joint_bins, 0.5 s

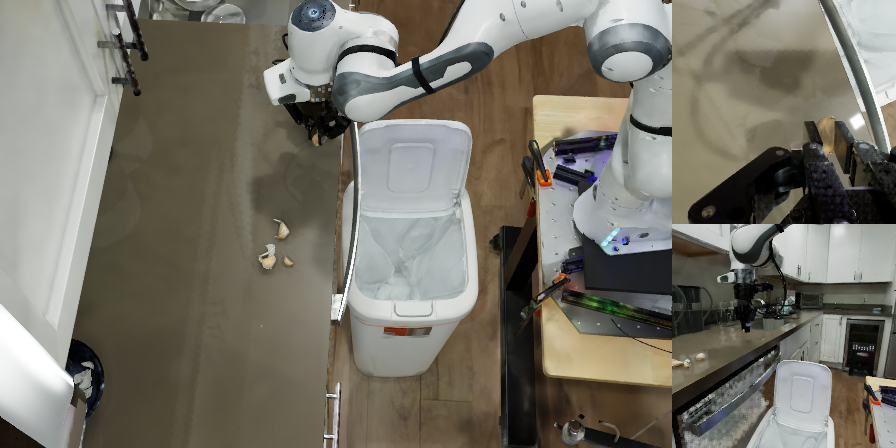R joints -5 14 4 -107 -1 121 -66, 616 -14 76, -1 -1 -100, -91 41 0, 17. Camera 525 849 1403, 3 -45 -89, -100 -8 1

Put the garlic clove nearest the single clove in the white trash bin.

129 97 129 84 131 139 128 0
